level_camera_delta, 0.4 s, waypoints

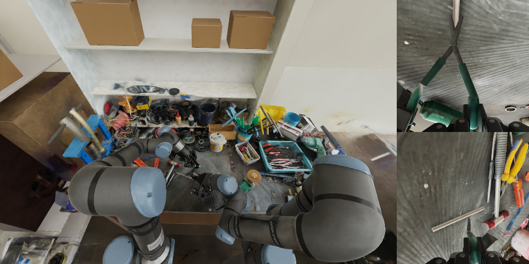R -8 857 413, -47 76 45, -73 -62 29, 12. L 6 861 496, 60 75 -26, 28 10 95, 14. Camera 985, 1 74 67, 100 -2 0

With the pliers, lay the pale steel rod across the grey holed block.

R496505497502502497488 L499504503496497499486
